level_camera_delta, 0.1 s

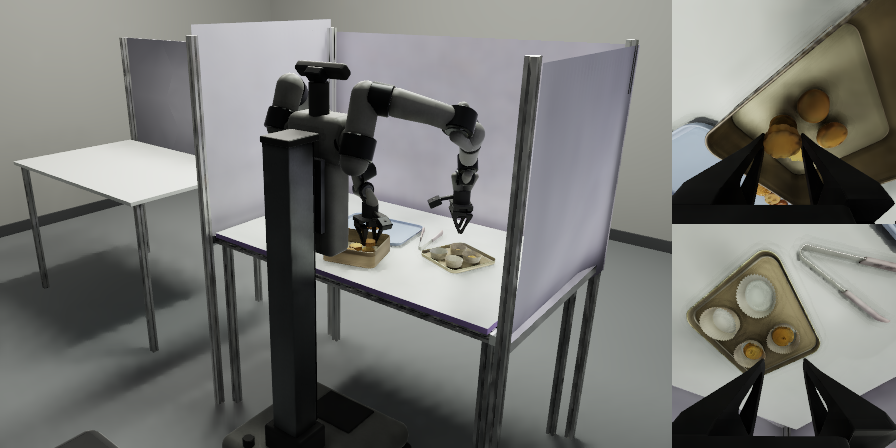R 413 725 1948, -1 100 0, 4 0 100, 47. L 113 776 1957, -1 100 -1, -88 -1 -48, 44. Base. Camera 819, 0 34 94, 100 0 0

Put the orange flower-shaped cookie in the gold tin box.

R500500500500500500501 L500504500500500500498 B500500500
